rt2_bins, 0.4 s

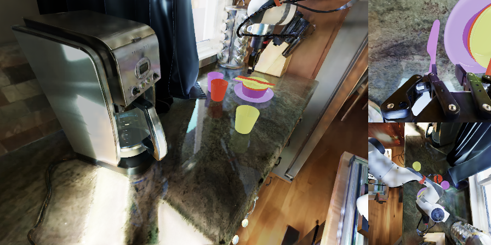R 598 -371 78, 1 8 -100, -15 99 7, 38. Camera 267 534 420, 52 -60 -61, -75 -66 2

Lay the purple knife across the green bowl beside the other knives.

0 134 126 120 123 128 127 142
